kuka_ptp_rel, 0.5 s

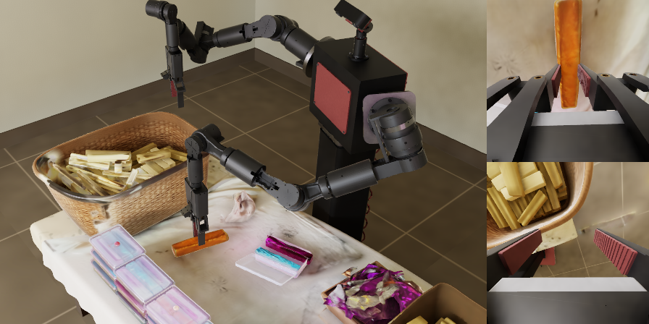R joints -61 41 117 -106 74 142 36, 441 -436 269, 0 1 -100, 1 -100 -1, 86. L joints 18 94 -58 -50 -42 102 -63, 527 124 67, 0 0 -100, 11 -99 0, 29. Camera 865 1472 1313, -28 -78 -56, -94 34 0

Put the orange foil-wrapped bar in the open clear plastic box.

L: PTP_REL {A1 -1.09, A2 -0.22, A3 -0.31, A4 -0.42, A5 -0.46, A6 1.43, A7 -0.30}
L: GRIP(20.2)
